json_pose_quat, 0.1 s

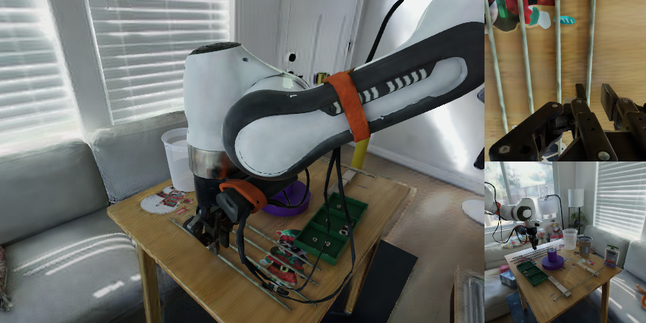R 598 210 33, 0 0 -100, 24 97 0, 23. Camera 380 534 424, 41 -77 -48, -88 -48 2
{"arm": {"position": [0.598, 0.210, 0.033], "rotation": [0.001, 0.121, 0.993, -0.001], "gripper": 0.023}}

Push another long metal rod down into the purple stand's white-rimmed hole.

{"arm": {"position": [0.597, 0.210, 0.030], "rotation": [0.002, 0.119, 0.993, -0.001]}}
